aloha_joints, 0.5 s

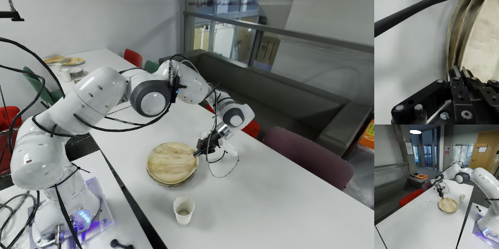R joints -8 56 -5 -73 11 82 -85, 526 -67 56, -68 25 -69, -65 23 72, 5. Camera 100 -527 747, 49 62 -62, 80 -61 2
[-0.131, 0.972, -0.085, -1.266, 0.200, 1.434, -1.491, 0.06]

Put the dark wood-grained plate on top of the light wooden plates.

[-0.135, 0.963, -0.080, -1.282, 0.195, 1.441, -1.485, 0.00]
